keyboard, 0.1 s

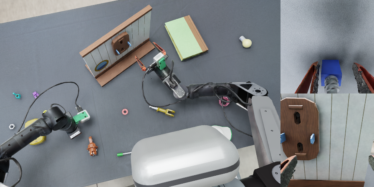R 25 873 423, -62 -11 77, 78 -3 62, 89. L -296 1010 116, 1 100 -2, 56 -2 -83, 41. Camera 1029, 0 96 27, 100 0 0

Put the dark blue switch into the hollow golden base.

L> x40
